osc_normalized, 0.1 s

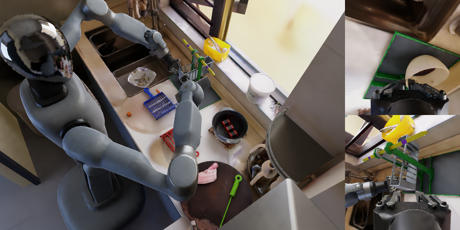R 554 -26 451, 41 65 -64, 10 -73 -68, 34. L 652 133 260, 36 -58 -73, 91 40 12, 6. Camera 57 -670 1413, 29 45 -84, 84 -54 0

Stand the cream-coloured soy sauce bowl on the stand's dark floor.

[0.000, 0.000, 0.000, 0.000, 0.000, 0.000, 0.35, -0.001, -0.002, -0.001, 0.000, 0.000, 0.000, 1.00]
